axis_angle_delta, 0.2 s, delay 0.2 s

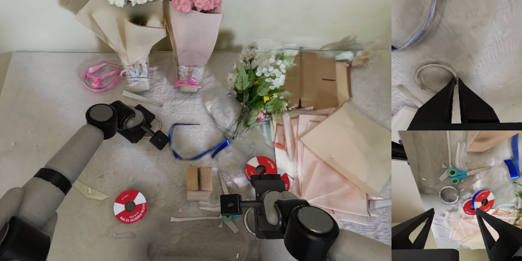R 300 -183 133, -1 0 -100, 100 -2 -1, 89. L 541 138 16, -1 2 -100, -78 62 2, 9. Camera 265 -4 764, 35 -4 -93, -3 -100 3

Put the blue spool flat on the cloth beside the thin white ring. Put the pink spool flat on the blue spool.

right position: -0.1 0.1 0.0; rotation: 0.28 -0.22 0.94 0.3
left position: 0.2 -0.1 0.6; rotation: -0.84 -0.54 0.00 0.5; gripper: 2.8
